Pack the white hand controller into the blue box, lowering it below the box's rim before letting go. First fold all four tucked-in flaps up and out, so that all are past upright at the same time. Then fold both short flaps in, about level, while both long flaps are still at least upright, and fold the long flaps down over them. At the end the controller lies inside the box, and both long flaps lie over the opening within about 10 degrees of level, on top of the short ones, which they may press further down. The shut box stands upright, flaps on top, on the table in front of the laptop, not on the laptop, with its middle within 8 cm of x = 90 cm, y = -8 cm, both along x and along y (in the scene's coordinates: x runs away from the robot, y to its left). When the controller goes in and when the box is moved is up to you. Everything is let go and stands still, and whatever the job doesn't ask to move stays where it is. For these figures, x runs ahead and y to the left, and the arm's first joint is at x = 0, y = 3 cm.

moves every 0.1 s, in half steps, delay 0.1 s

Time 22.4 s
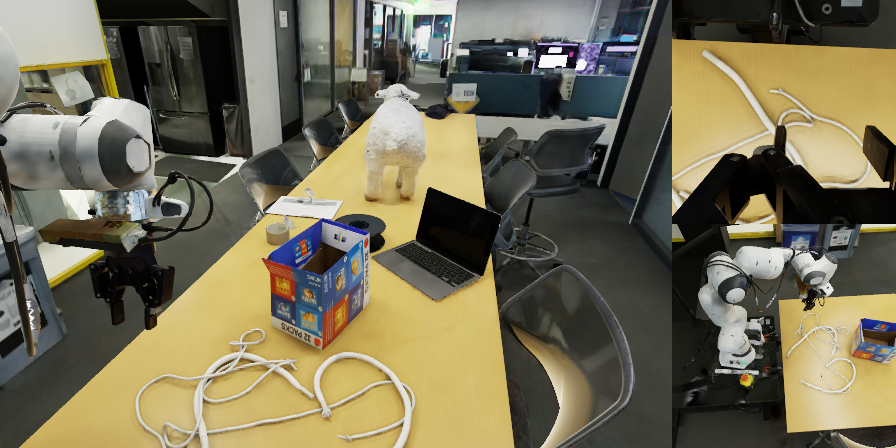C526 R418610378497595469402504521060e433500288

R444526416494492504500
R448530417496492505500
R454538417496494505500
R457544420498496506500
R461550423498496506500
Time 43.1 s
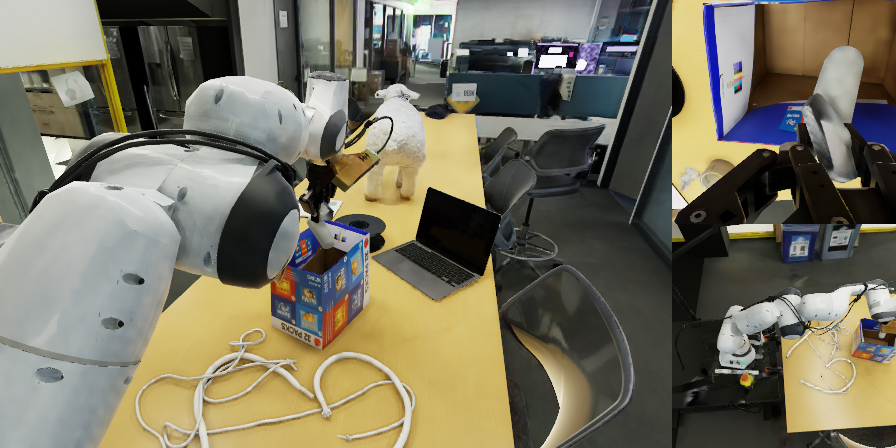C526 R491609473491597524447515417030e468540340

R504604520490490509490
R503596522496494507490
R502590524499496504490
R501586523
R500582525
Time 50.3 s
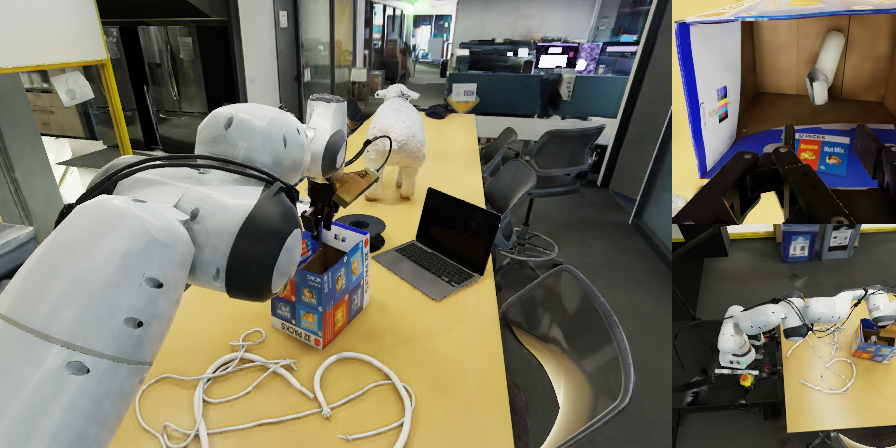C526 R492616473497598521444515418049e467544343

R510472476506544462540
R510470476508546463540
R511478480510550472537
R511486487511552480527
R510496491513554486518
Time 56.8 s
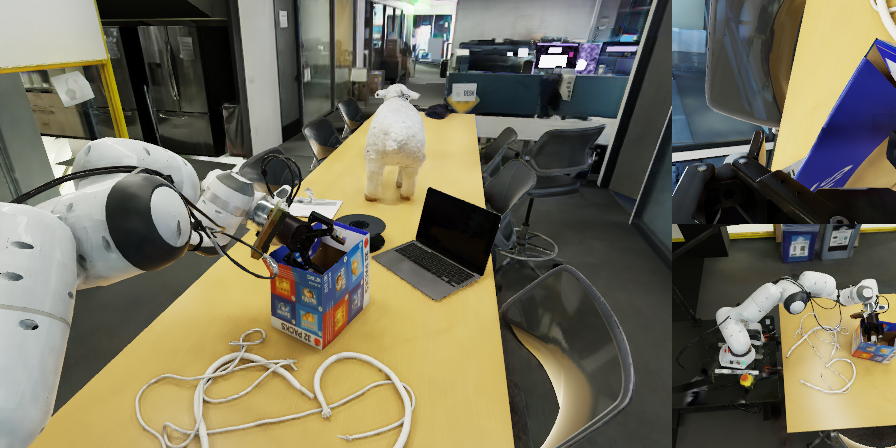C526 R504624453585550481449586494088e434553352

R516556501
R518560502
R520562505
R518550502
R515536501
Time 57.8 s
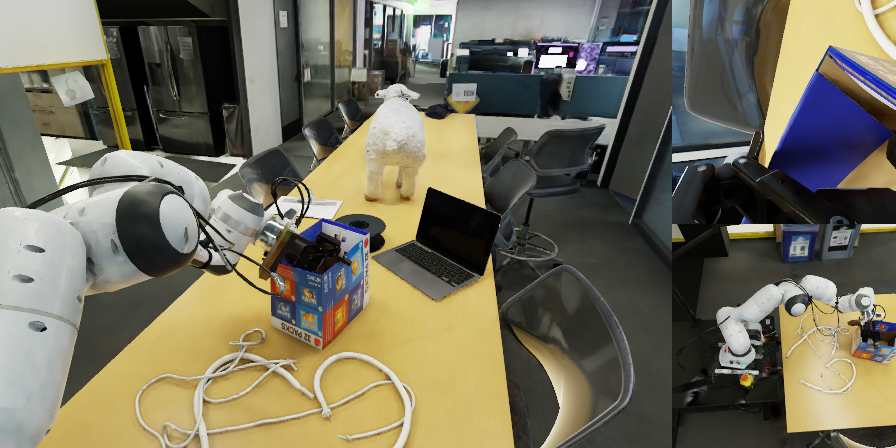C526 R507636450584551481447584492088e435555353

R507498504
R507498504
R507498504
R507498504503500497476
R507498504501500496476
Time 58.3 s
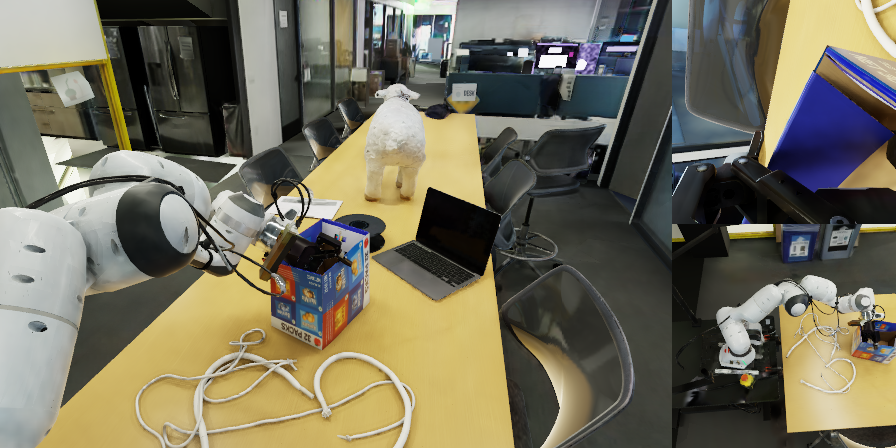C526 R508636450584551481448585493087e435555353

R505498504501500498479
R503506499498500499486
R502506501498500499486
R502506501498500499486
R502506501
R502506501
R502506501
R502504501
R499506502501500503490
R497508503504500508490
R496508505505500510490
R494510504508500515490
R492510506511500518490
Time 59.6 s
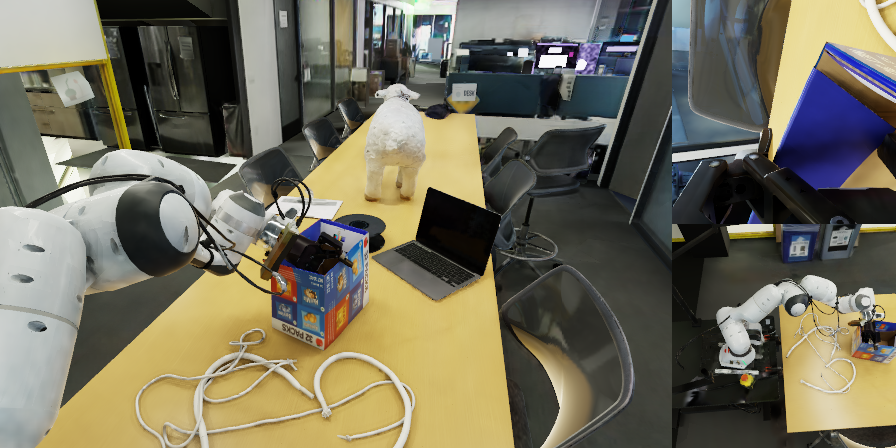C526 R508635451584550482448585495078e436555352

R489512507513500523490
R485512506514500526490
R480512502514502528490
R477512501514502528490
R473512499513500530490
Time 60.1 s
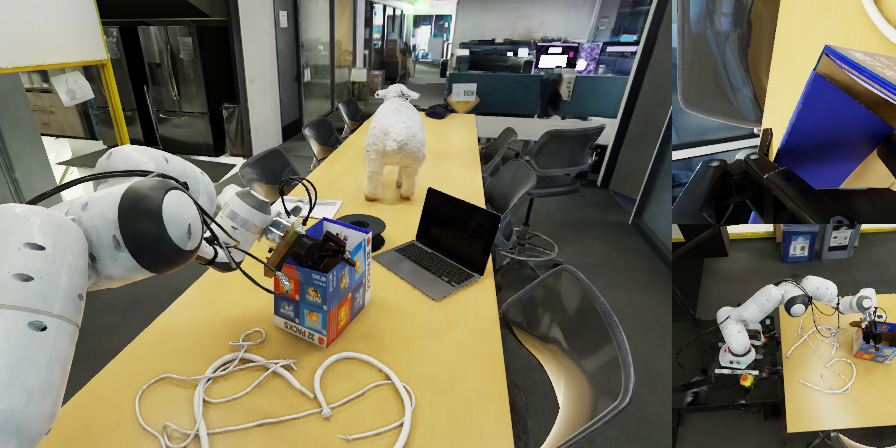C526 R509635452582556484443582498078e437553352

R470512500513500530490
R469512498515500530490
R467512497513500530490
R467512497513500530490
R468510495510500527490
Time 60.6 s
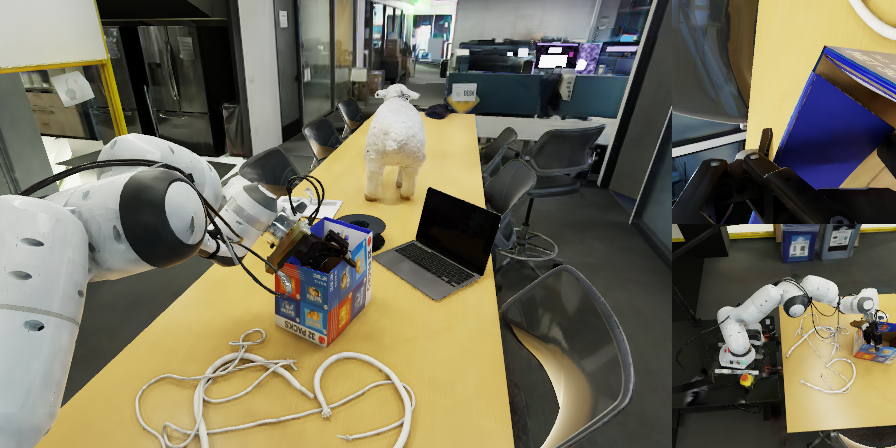C526 R509636453576563488436577502078e439549351

R470510496509500522490
R470510494506500519490
R472510495505500516490
R472510495505500516490
R472510495503502516490
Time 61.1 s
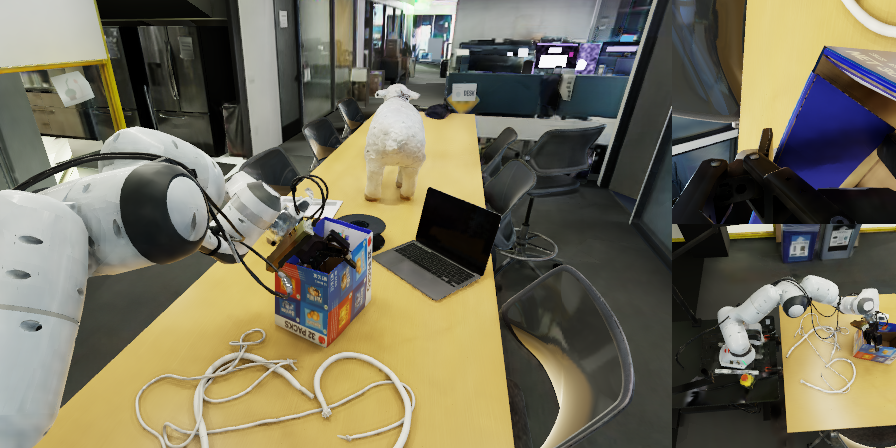C526 R508636453574567490433574504078e440547350

R472510495504502514514
R472510495504502514511
R472510495504502514511
R477504494504500514500
R482494496503500510500
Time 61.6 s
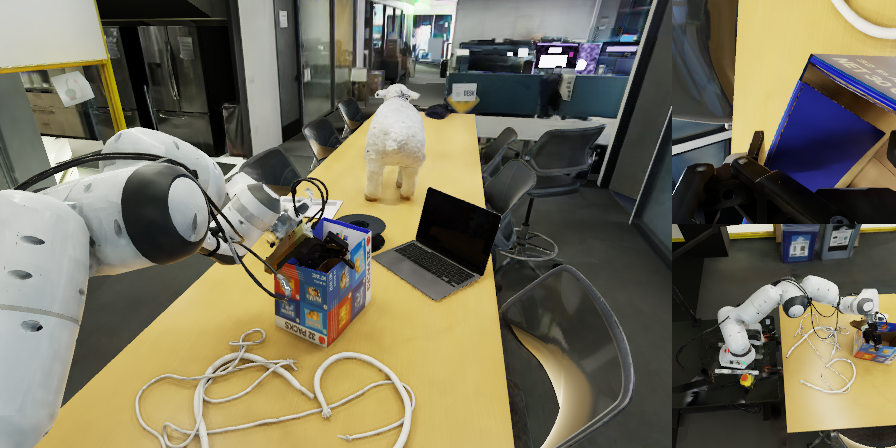C526 R507638453572569490431573505089e441547350

R483494494504500508500
R487494494
R491496495
R497496495
hold
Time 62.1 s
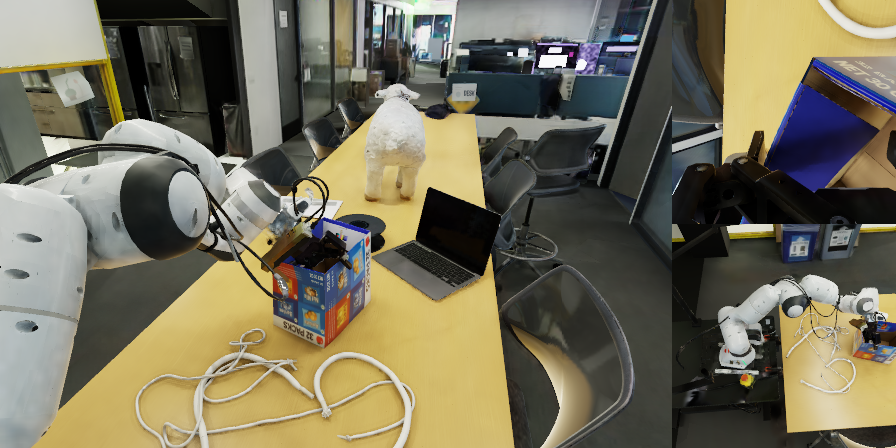C526 R504637453569572491428569506089e441545348

R504498499
R502494501501506492500
R500490500501512485500
R497488497501518479500
R496484499500520475500
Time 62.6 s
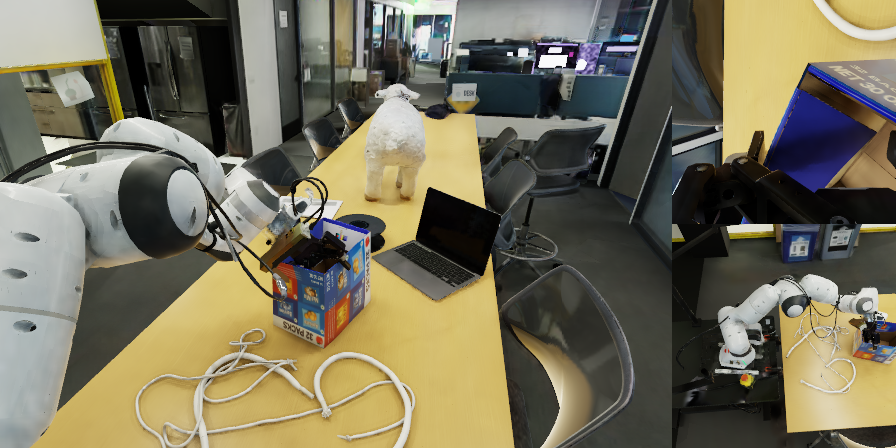C526 R504637452569572490429570508089e441544348

R497482503500520470500
R499480510500520468500
R502480513501522466500
R504480514501522466500
R505480516501520466500
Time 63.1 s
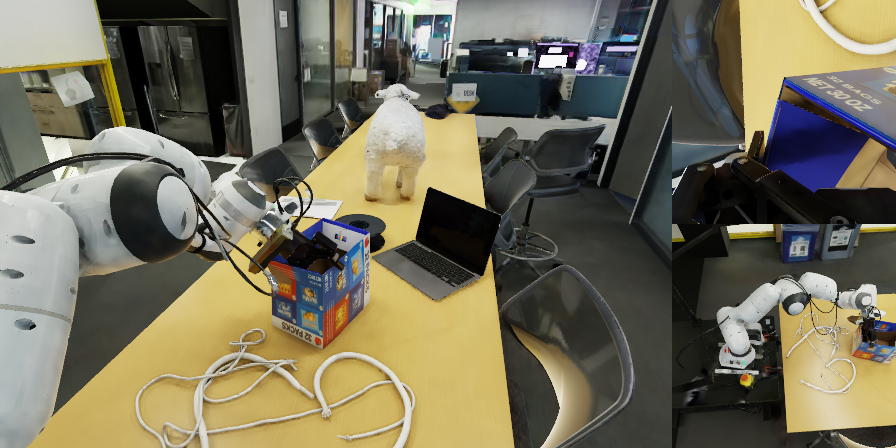C526 R501635449575564480439577517089e437549350

R502480518501520466500
R504482518501514473500
R504486520501510477500
R506488519501506484500
R507486517501504485500
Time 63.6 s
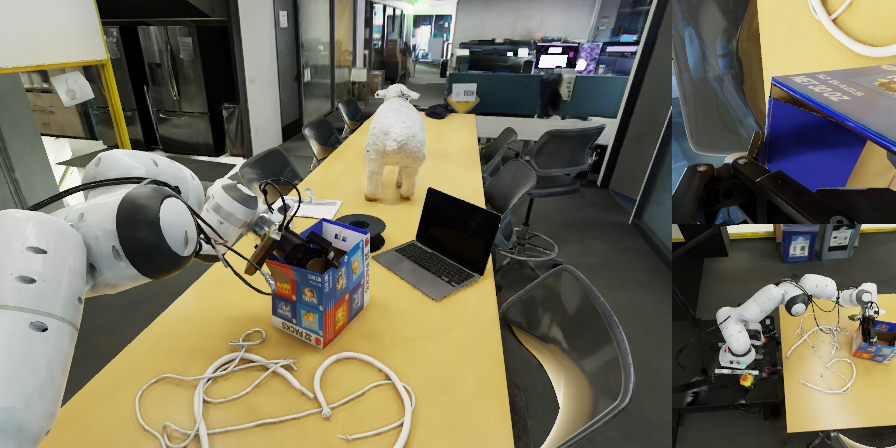C526 R500635449579556475448583521089e435557353

R506486515500504487500
R504486512500504487500
R501488515501502490500
R498488518503498492500
R495484521506498496500
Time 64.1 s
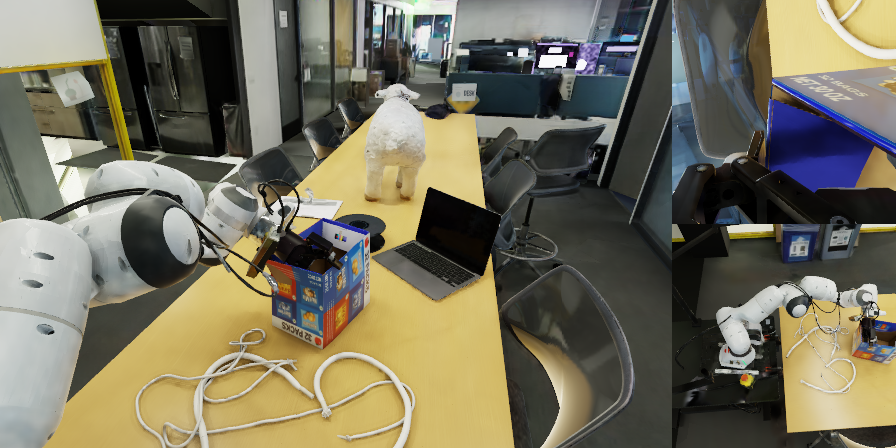C526 R502635449580553472452585521089e434561354

R496482518
R498482512
R501488504
R503496499
R504502495
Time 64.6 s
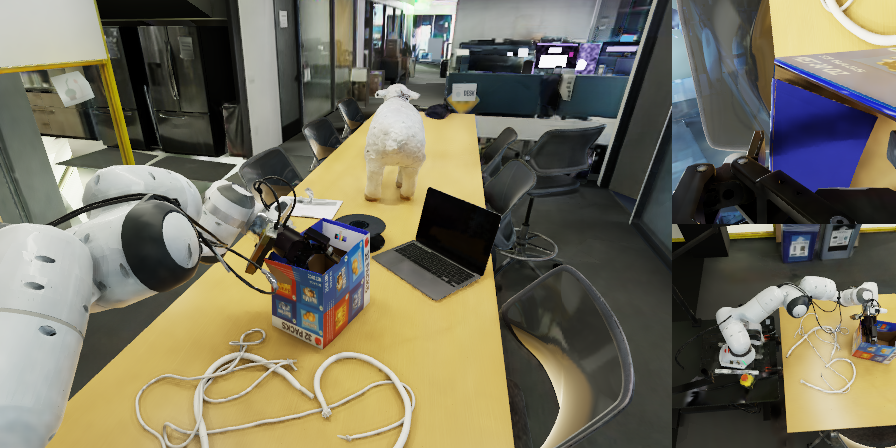C526 R501633452581552474453585523089e434563355

R502504494
R502504494
R502502494
R502504494
R501502496
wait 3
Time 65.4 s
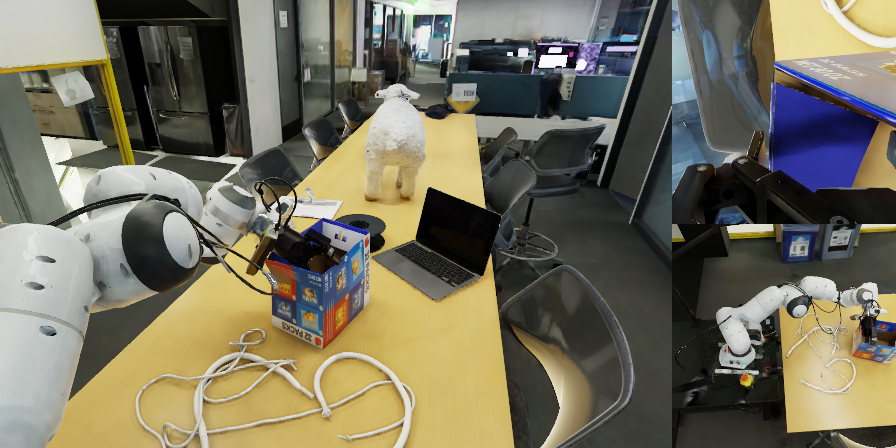C526 R502633451581552473453586522089e434563355

hold
hold
hold
hold
R497504503
R499504502
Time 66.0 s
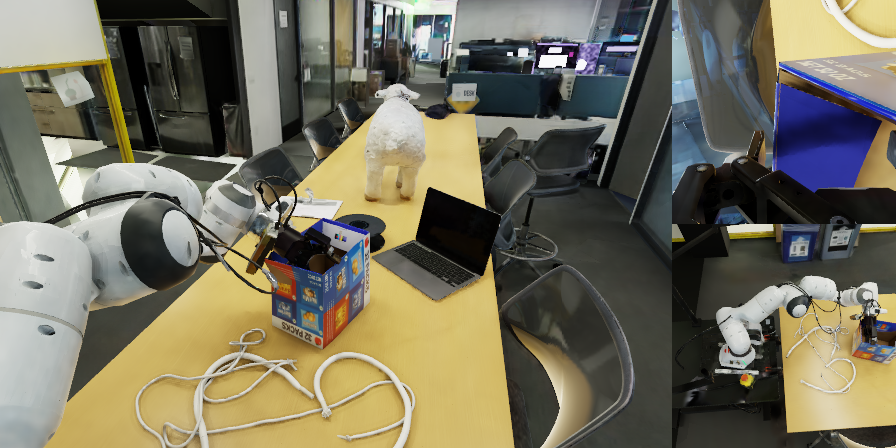C526 R501633451581552473453585522089e434562354

hold
hold
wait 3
R506502500
R513506498
R518508498
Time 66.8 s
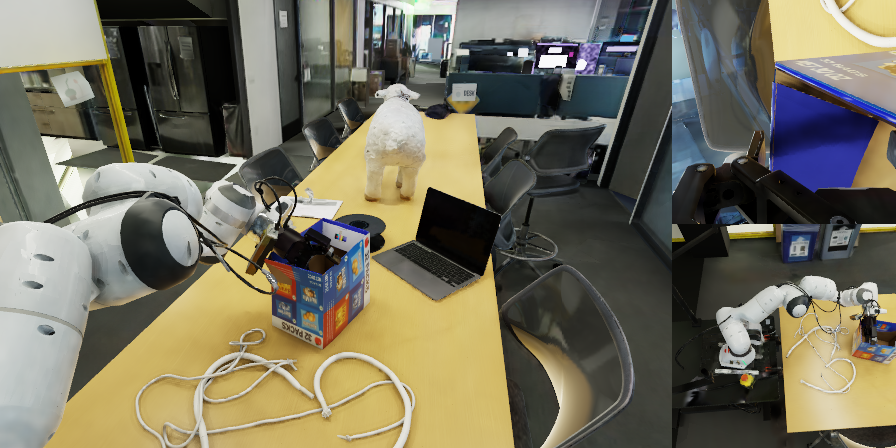C526 R502633451581552474453585523089e434562354

R520510496
R520512496498498499500
R518512498
R511508498
R507504498
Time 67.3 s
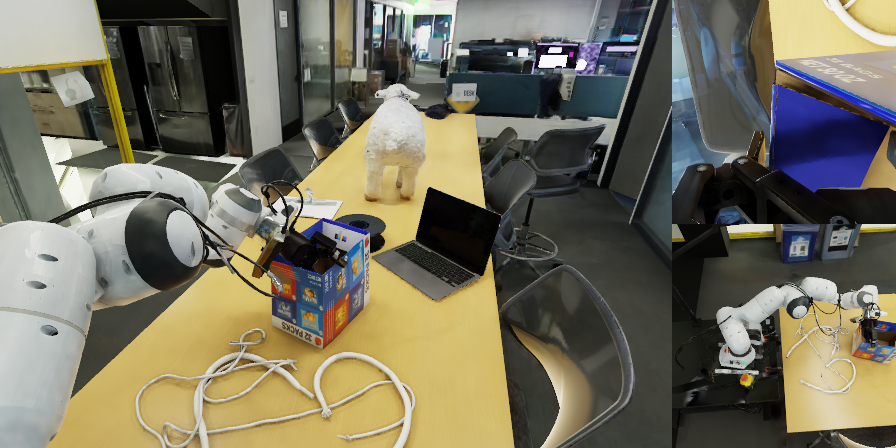C526 R505635450581552474452585522089e435562354

hold
hold
hold
hold
R502498501500500500474
R502498501500500500474
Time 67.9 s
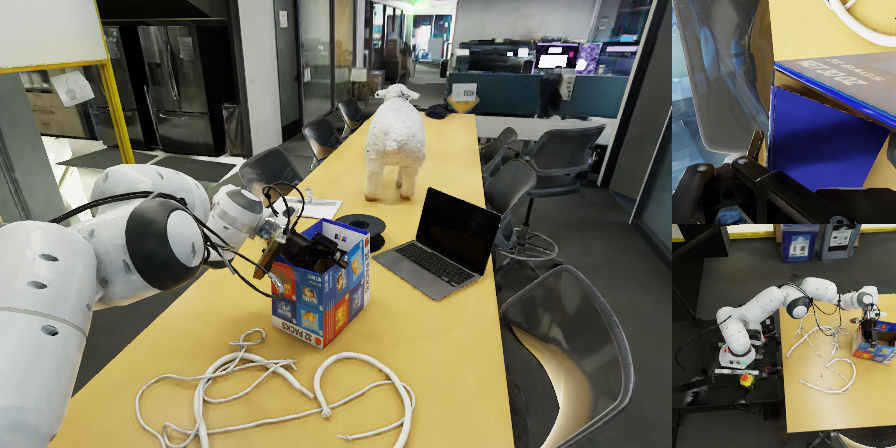C526 R505635450581552474452585522087e436562354

R502498501500500500476
R500500500500500500486
R500500500500500500486
R500500500500500500486
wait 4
R497502501503500505490
R497502503505500510490
R492506506512500521490
R485508506518502529490
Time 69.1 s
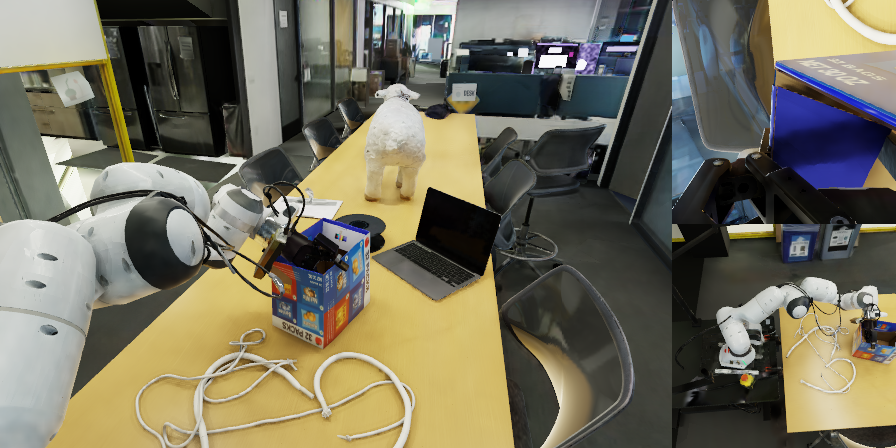C526 R506635451581553475451585522076e436560354

R479508506521502539490
R475508504522502541490
R472506503523502544490
R468506500521502545490
R466504499521502545490
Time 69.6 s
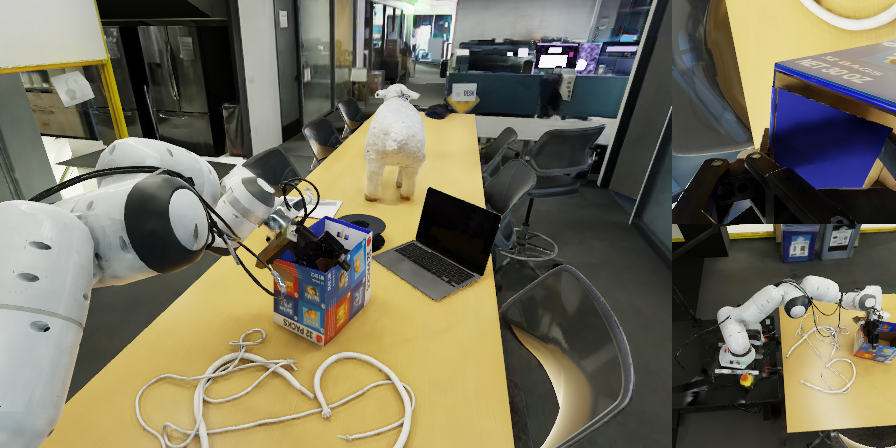C526 R504636454568572485435569533076e440550351

R466504499521502545490
R466502499519500544490
R467502497519500544490
R467500497519498544490
R469500498517498544490
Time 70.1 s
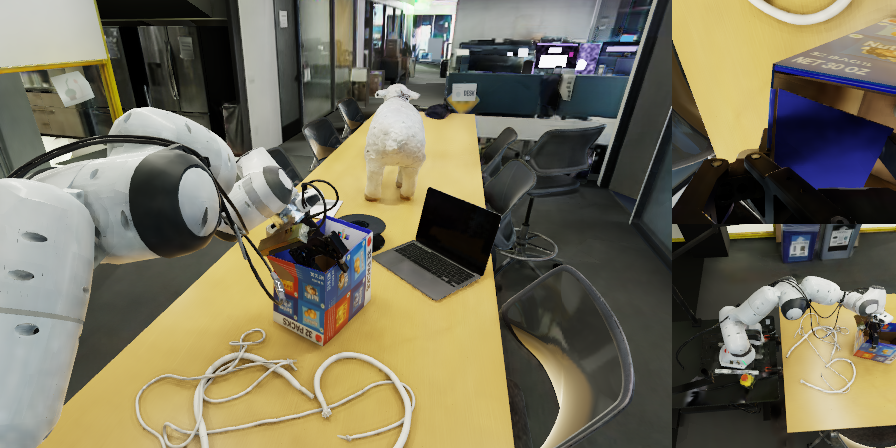C526 R501635455551586495423549541077e446541346

R469498498517498544490
R469498498517498544490
R469498498518496542490
R469496498518496542490
R475498494513496532490
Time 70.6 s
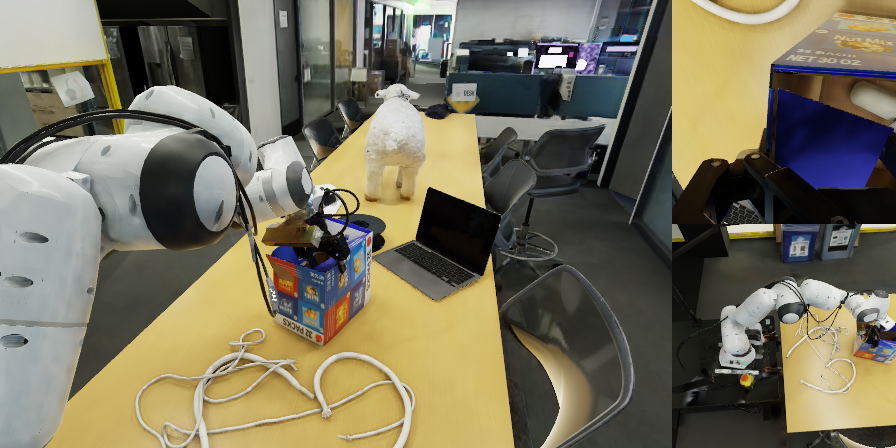C526 R498634457530595507415523547077e452535341

R480502491506496521490
R482504492502496513490
R480504495499496510490
R482506496499496508490
R487506496497498508490
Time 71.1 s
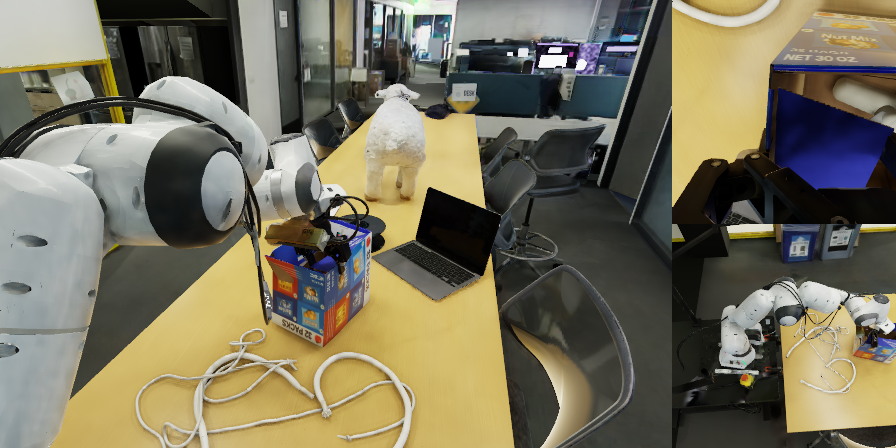C526 R496633457521597512413513547077e455532339

R491506495498498506514
R496506494499498504511
R498508493497500503511
R501504496497500501505
R504498501
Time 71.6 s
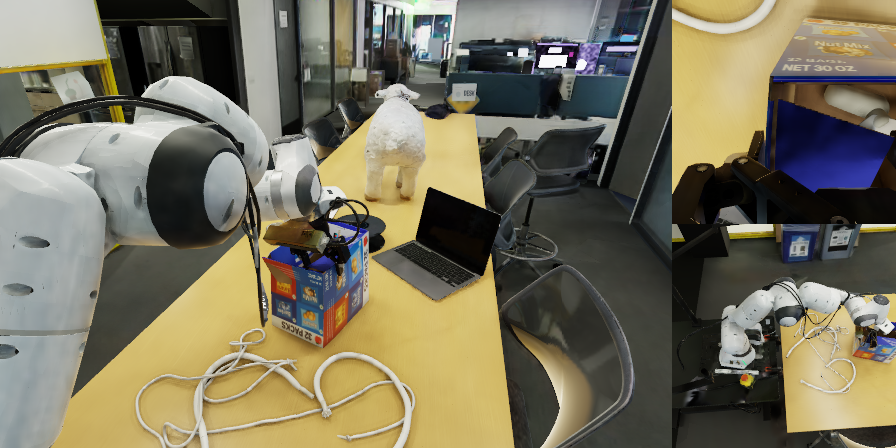C526 R495635456518598511412511546088e456531338

R503494503
R503494503
R503494503
R503494503
R503496503
R503498503
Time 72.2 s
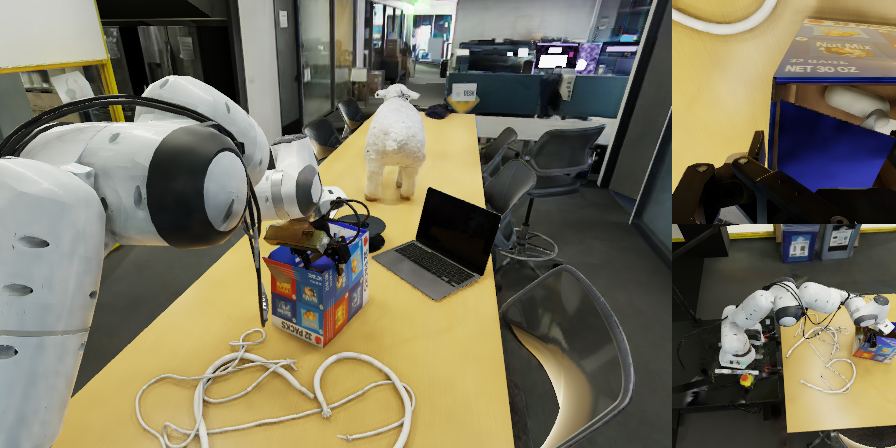C526 R495634456518598511412511546088e456531338

R507506504494506487500
R511514504489512475500
R515512507486510461500
R514510513484508452500
R515506518483504450500
